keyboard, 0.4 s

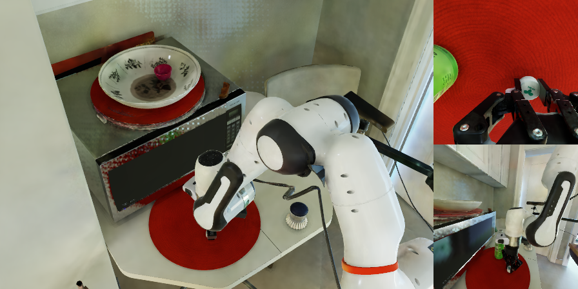R -14 1205 825, 0 100 -1, 7 -1 -100, 30. Camera 1237, 0 70 71, 100 0 0

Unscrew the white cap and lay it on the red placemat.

> f9 x24
